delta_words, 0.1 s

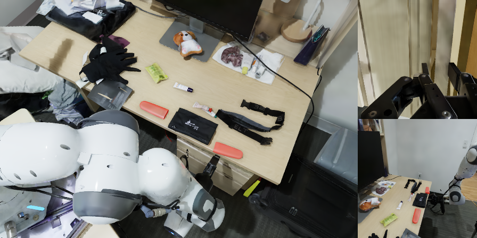R 152 1013 339, 49 27 83, 15 -96 23, 33. Camera 931, 0 89 45, 100 0 0

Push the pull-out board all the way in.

R right 12 down 12 away 25 tipaway 5 tipright 3 open 1
